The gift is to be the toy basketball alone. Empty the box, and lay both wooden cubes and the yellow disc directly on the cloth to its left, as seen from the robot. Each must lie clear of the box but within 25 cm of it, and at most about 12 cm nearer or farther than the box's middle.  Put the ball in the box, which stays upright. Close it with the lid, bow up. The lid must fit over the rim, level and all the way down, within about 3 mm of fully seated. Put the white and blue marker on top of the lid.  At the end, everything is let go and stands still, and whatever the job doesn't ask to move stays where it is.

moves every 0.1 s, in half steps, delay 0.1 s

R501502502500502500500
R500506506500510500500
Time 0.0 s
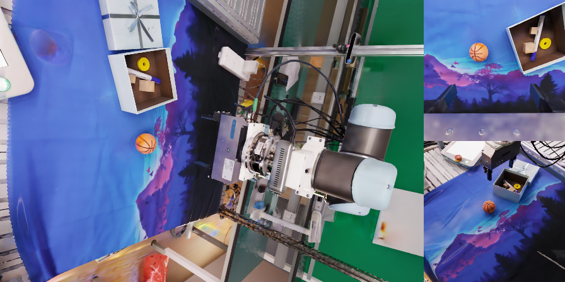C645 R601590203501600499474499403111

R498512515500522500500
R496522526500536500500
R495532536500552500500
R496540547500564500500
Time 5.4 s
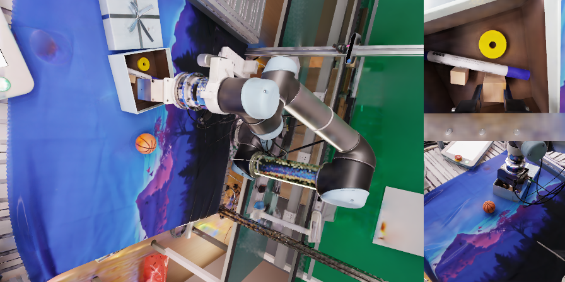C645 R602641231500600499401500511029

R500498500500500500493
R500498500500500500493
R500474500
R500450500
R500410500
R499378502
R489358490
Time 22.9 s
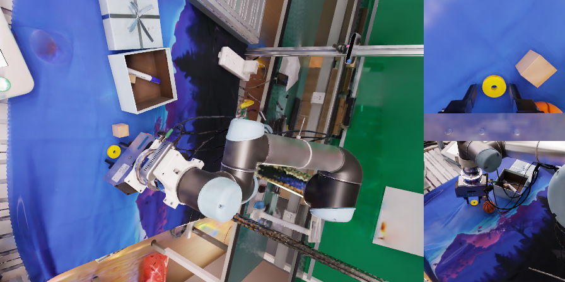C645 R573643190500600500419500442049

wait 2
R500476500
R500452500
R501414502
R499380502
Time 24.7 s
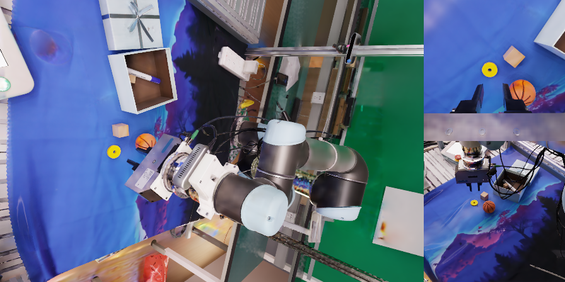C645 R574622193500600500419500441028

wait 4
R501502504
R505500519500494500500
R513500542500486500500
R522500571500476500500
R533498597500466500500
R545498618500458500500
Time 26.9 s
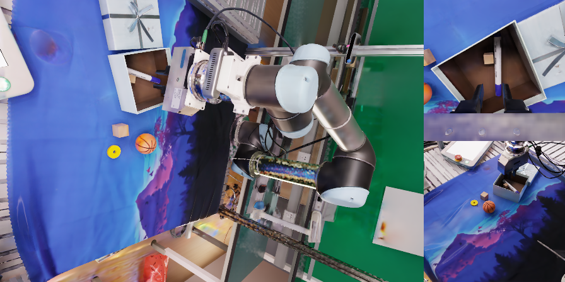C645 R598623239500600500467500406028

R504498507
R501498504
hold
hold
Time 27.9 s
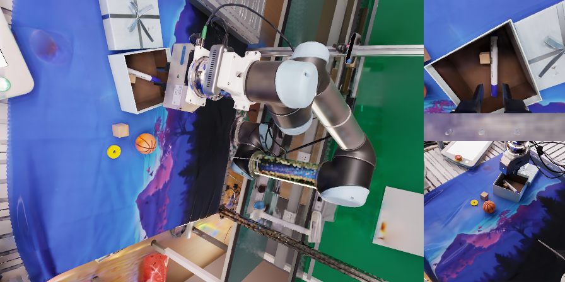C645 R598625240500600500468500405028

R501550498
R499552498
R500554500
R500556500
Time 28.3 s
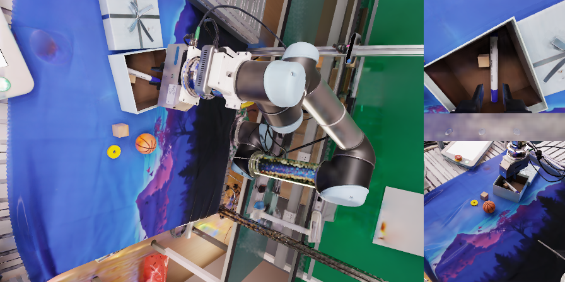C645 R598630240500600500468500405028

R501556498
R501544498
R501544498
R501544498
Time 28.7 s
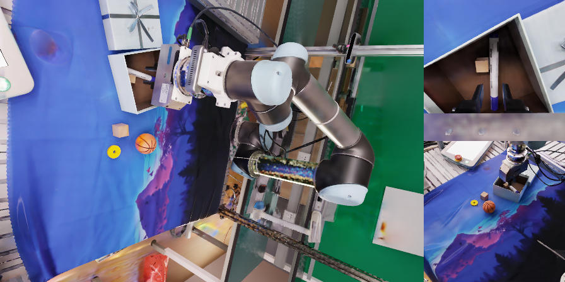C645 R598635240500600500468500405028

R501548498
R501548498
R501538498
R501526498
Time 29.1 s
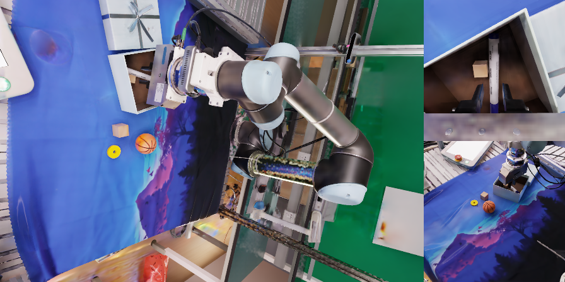C645 R598640240500600500468500405028

R501518498
R501512498
R499508498500500500479
R499506498500500500479
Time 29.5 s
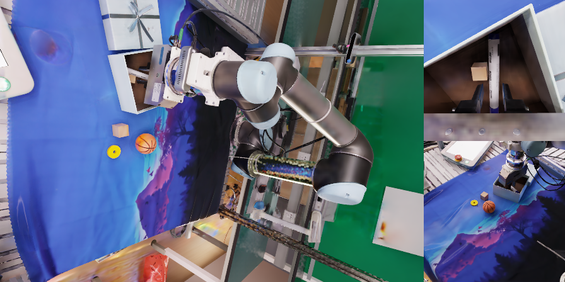C645 R598642240500600500468500405024

R499506498500500500487
R499504498500500500495
R500504500500500500495
R502504499500500500495
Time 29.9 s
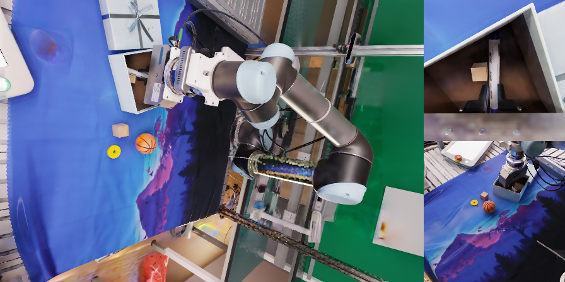C645 R598643240500600500468500405014

R502476499500508500490
R502448499500514500490
R501404498500520500490
R498366501500522500490
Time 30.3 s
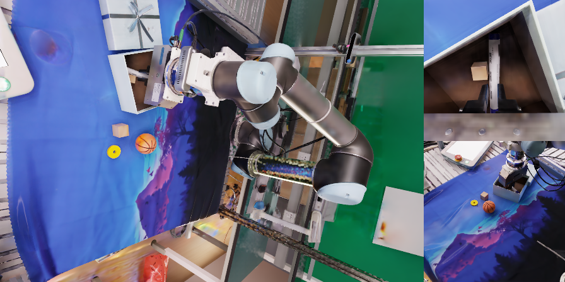C645 R598640240500600500465500406014

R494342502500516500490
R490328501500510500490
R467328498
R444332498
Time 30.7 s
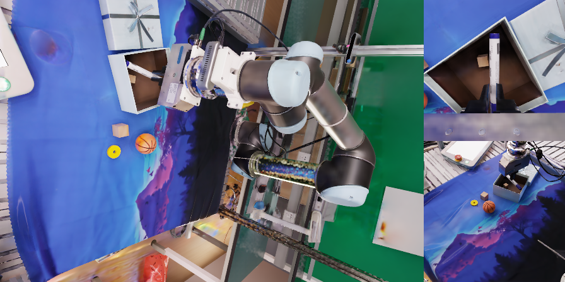C645 R598624240500600500459500409005

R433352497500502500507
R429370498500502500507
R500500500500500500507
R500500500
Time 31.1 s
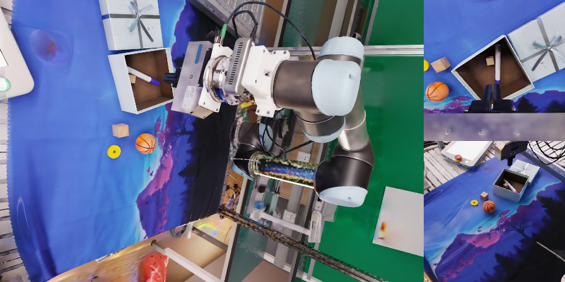C645 R590605240500600500458500409004

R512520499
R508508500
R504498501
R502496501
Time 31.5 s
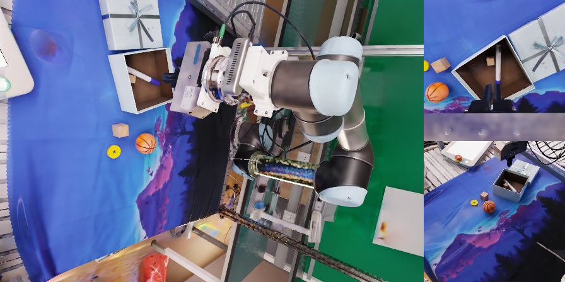C645 R591609240501600500459500409004

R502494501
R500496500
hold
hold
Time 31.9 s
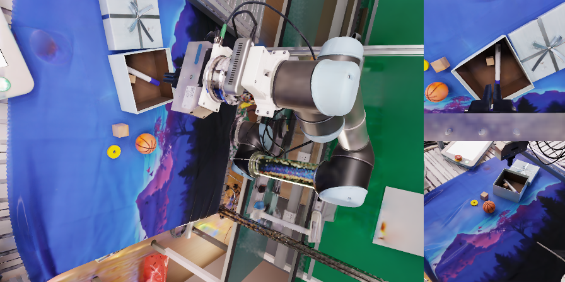C645 R591608240500600500459500409004

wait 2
R506518500
R525560500
R545600499
R553612497
R545590497
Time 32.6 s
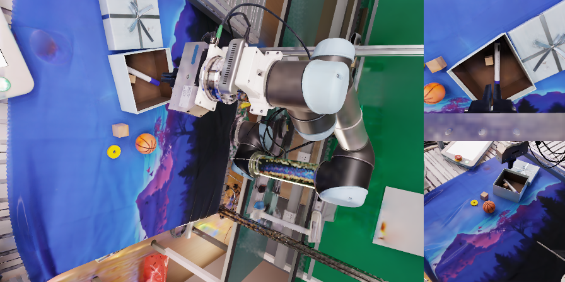C645 R594614240500600500459500409004

R532560496
R518534497
R510518499
R504508501
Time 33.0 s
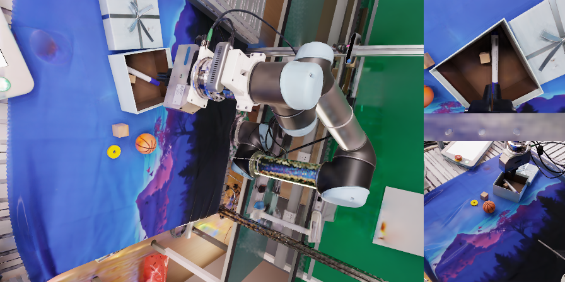C645 R598622239500600500459500409004

R502504499
hold
hold
hold
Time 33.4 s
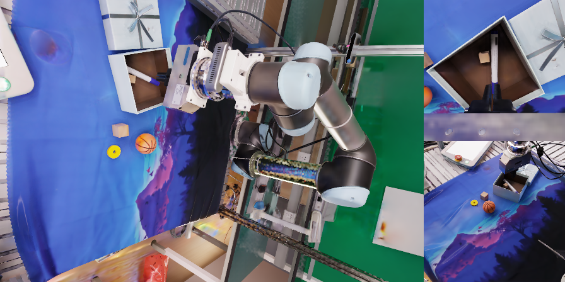C645 R598623239500600500459500409004

hold
R500512500500498500524
R500524500500498500524
R500536500500500500516
R500540500
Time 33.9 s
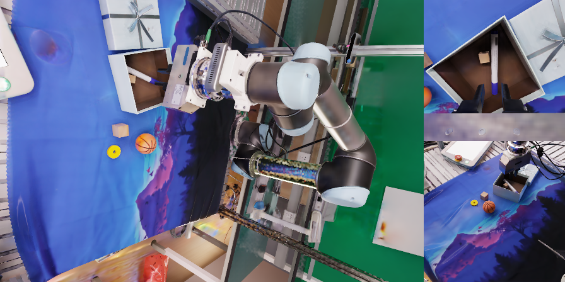C645 R598624239500600500459500409027

R500548500
R500550500
R500552500
R500552500
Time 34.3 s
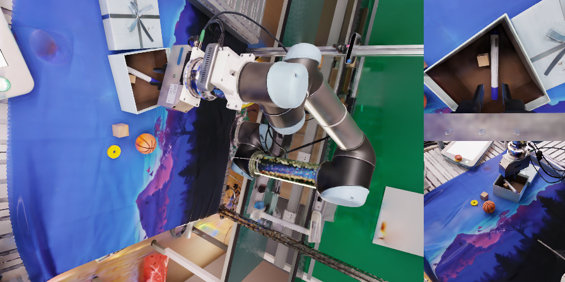C645 R598629239500600500459500409027

R500552500
R500554500
R500542500
R500542500
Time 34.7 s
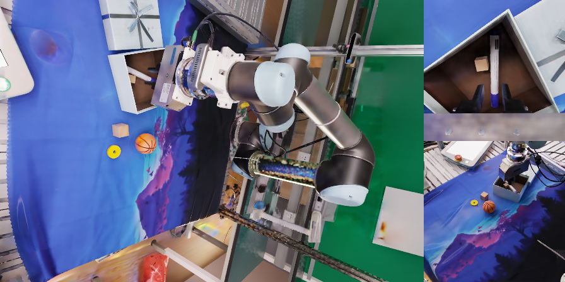C645 R598634240500600500459500409027

R500542500
R500546500
R500546500
R502536499
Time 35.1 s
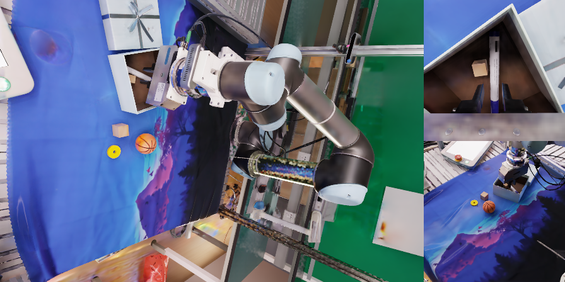C645 R598639240500600500459500409027

R502526499
R502516499
R500510500
R500506500500500500480
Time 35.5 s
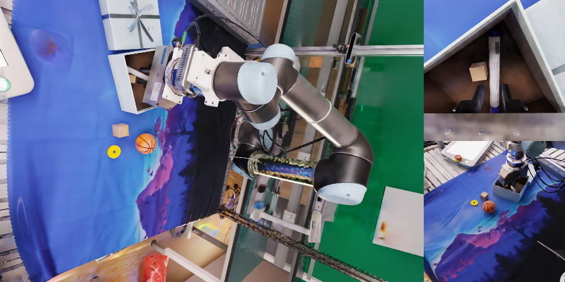C645 R598642240500600500459500409027

R500504500500500500480
R500502500500500500488
R500502500500500500495
R500502500500500500495
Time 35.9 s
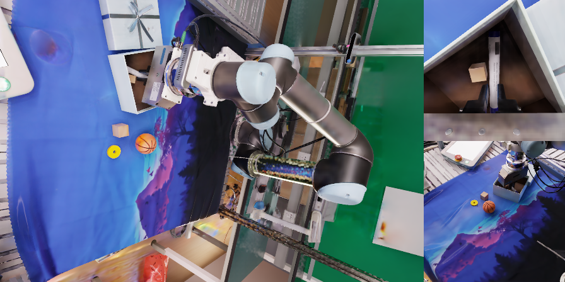C645 R598643240500600500459500409014

R500502500500500500495
R502474499
R502446499
R504404499
R502364501
R496340501
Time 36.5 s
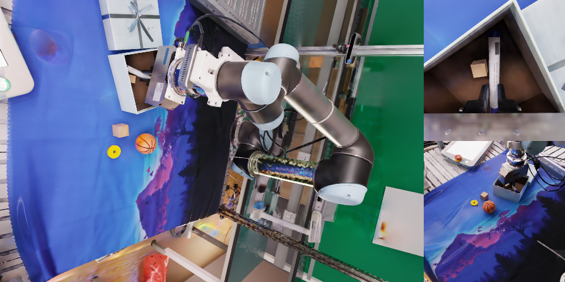C645 R599636239500600500459500409014

R490328501
R467328498
R444332498
R433350495
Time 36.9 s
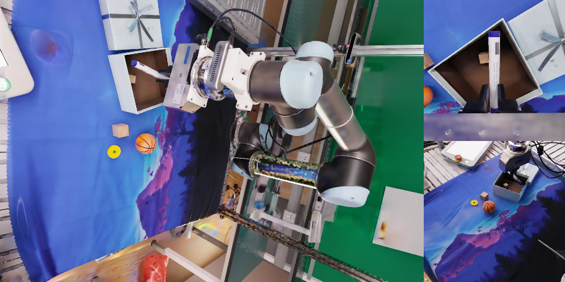C645 R597617240500600500459500409014

R429370496
R447408495
R464440495
R480466495
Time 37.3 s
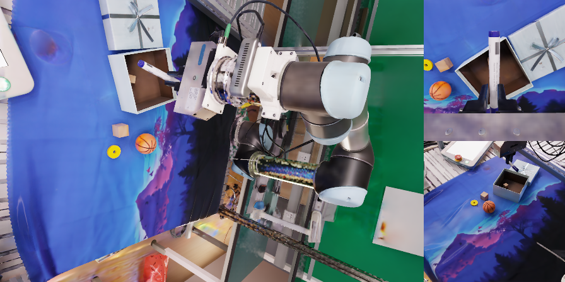C645 R589603240500600500459500409014

R489482497
R495490497
R498494499
hold
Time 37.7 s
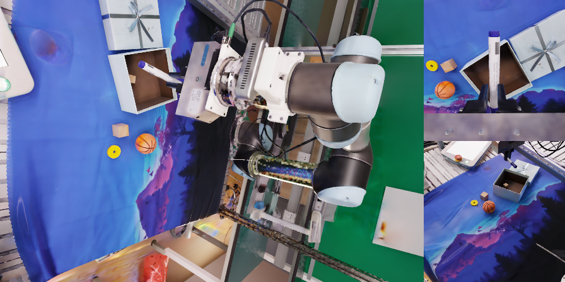C645 R588601239500600500459500409014

hold
hold
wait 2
R498504501
R492508502500508500490
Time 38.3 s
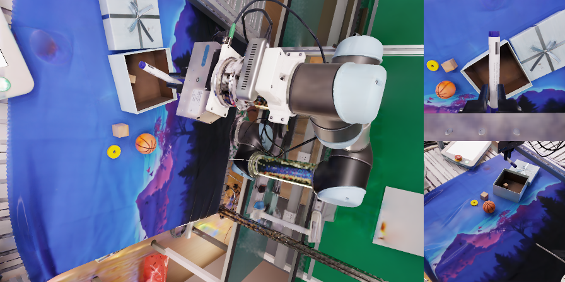C645 R588601239500600500459500409014

R480516503500516500490
R468526504500528500490
R453536504500540500490
R441544505500550500490
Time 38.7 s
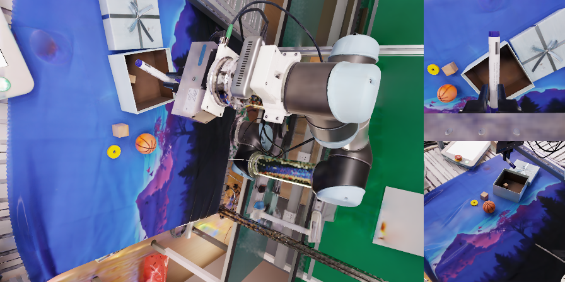C645 R585603240500600500452500412014

R431554504500560500490
R422562504500566500490
R416570503500572500490
R411576500500576500490
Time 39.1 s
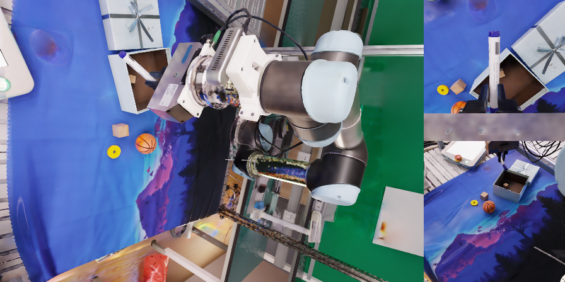C645 R578608240500600500434500425014

R411580498500576500490
R412582496500576500490
R418582494500574500490
R424578493500570500490
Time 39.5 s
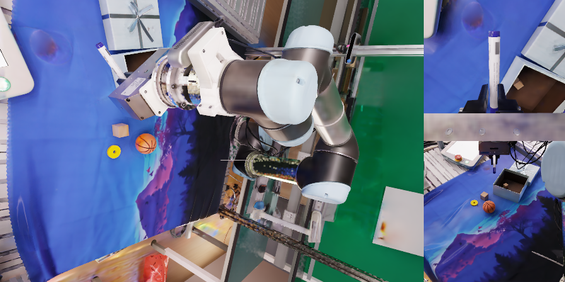C645 R568618240500600500414500449014

R430572493500564500490
R440564493500556500490
R451554494500546500490
R464540495500534500490
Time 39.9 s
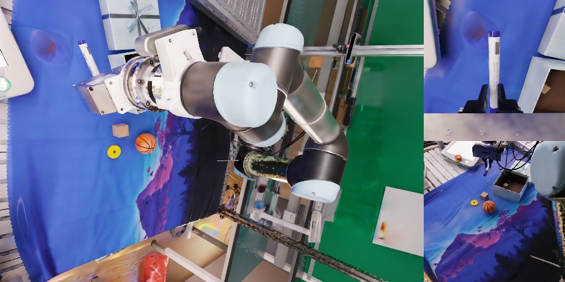C645 R560627239500600500404500474014

R476526496500522500490
R485514498500512500490
R491508498500506500490
R494504500
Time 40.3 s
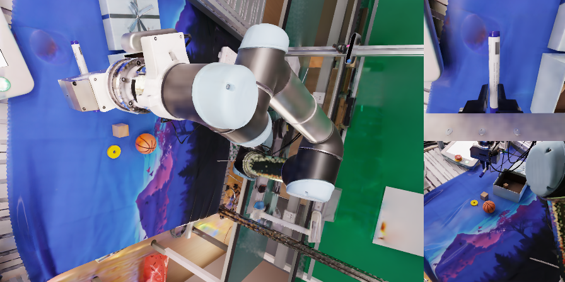C645 R556631239500600500401500485014

hold
hold
hold
hold
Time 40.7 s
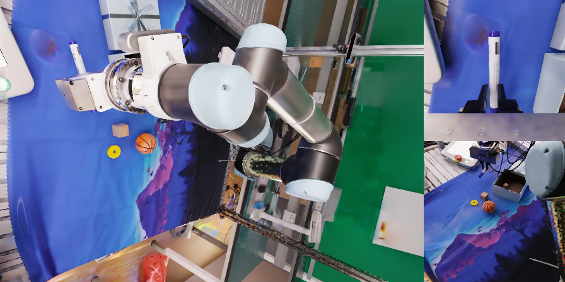C645 R556631239500600500401500486014

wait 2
R502510499
R502522499
R502534499
R502544499
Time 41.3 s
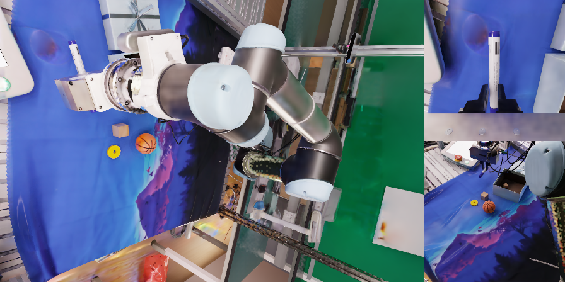C645 R556632239500600500401500485014

R502540499
R502542499
R502544499
R500546500
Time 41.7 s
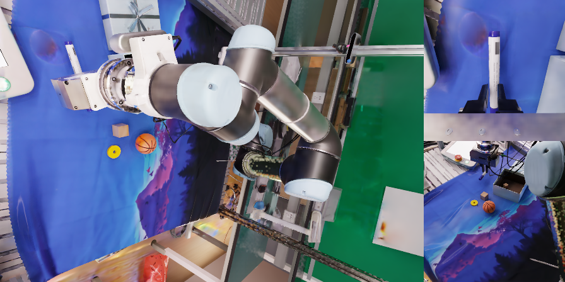C645 R556636239500600500401500485014

R500550500
R500540500
R502530499
R502518499
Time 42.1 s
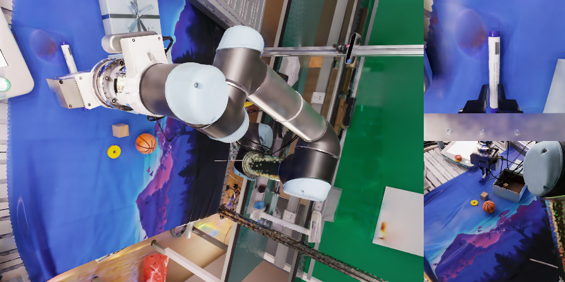C645 R556642239500600500401500485014

R502510499
R502506499
R500504500500500500519
R500504500500500500519
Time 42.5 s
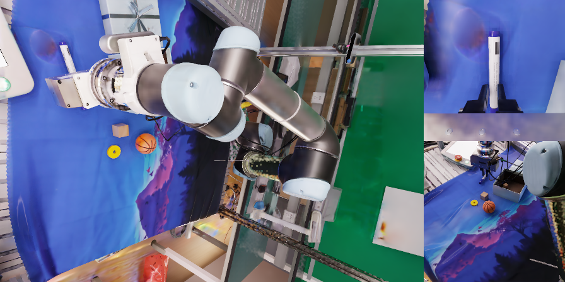C645 R556643239500600500401500485014

R500502500500500500517
hold
hold
hold
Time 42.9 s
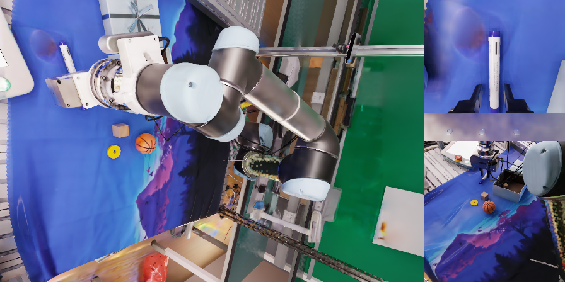C645 R556643239500600500401500485032

hold
R504472501
R510446499
R535412499
R556380500
R566376501
R572382500
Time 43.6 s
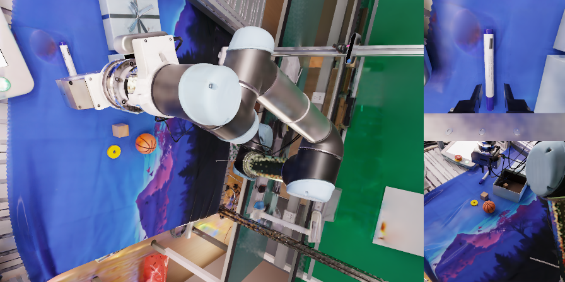C645 R560633238500600500401500485032

R556412500
R539440500
R523464500
R513480501
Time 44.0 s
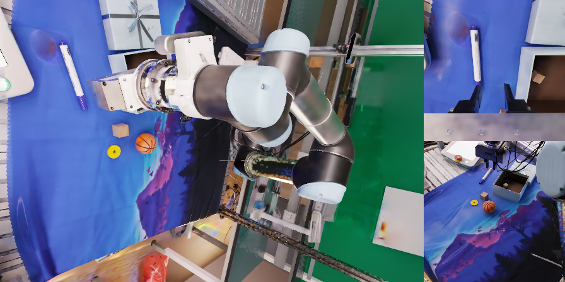C645 R566624238500600500401500485032

R506488500
R504492501
R502494499
hold
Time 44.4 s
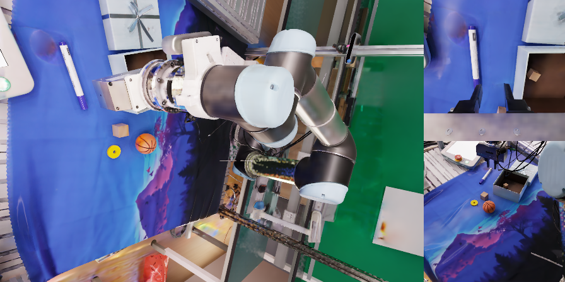C645 R567623238500600500401500485032

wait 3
R500502500
R504502501500492500500
R511502501500484500500
R519500501500472500500
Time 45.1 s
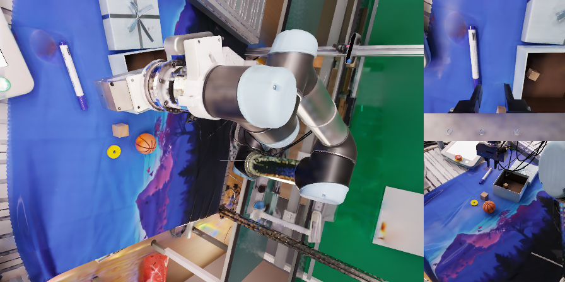C645 R568622238500600500401500484032

R526498504500460500500
R534498504500448500500
R542498503500438500500
R548500502501430502500
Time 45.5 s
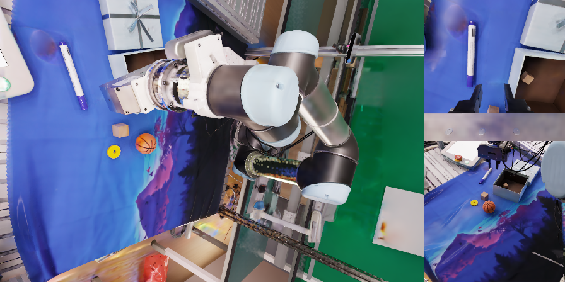C645 R571622238500600500406500467032

R552500501501426502500
R556500500501422502500
R558500499500418500500
R560502499500418500500
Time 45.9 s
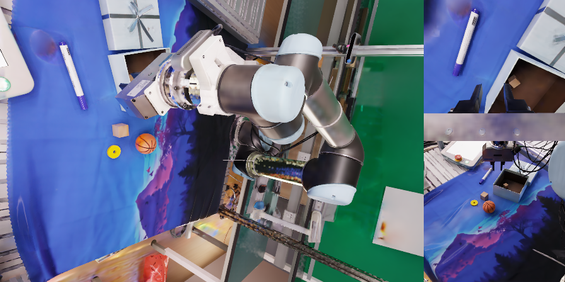C645 R577622238500600500420500439032

R557502498500418500500
R557504498500422500500
R553504497500426500500
R549504498500434500500
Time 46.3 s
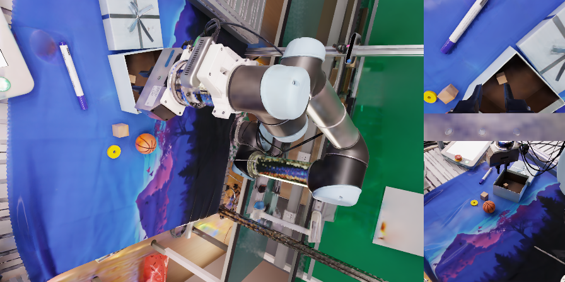C645 R583622238500600499442500419032

R543504497500442500500
R534502497500454500500
R524502498502466499500
R516502500502478499500
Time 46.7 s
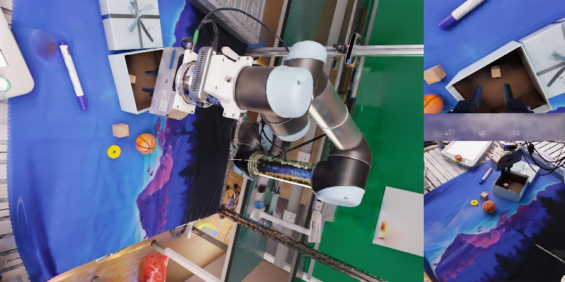C645 R589623237500600499466500406032

R508500500502488499500
R504500501500494500500
hold
hold
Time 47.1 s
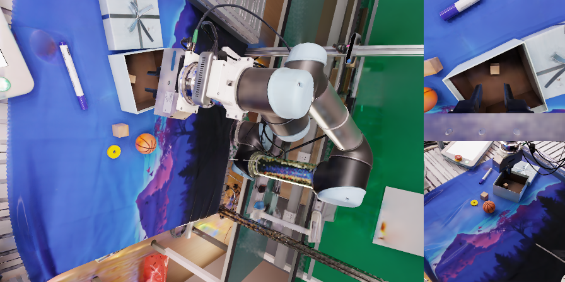C645 R590623237501600500470500404032

hold
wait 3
R500512500
R500524500500498500500
R500536500
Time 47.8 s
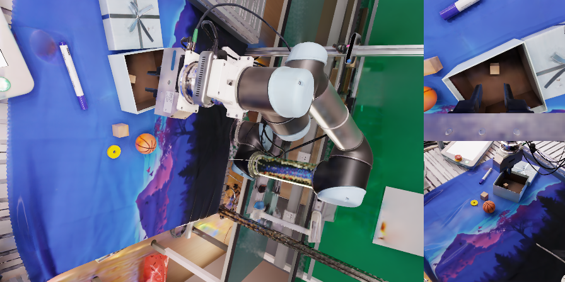C645 R590623237500600500471500404032

R498540501
R500546500
R500548500
R500552500
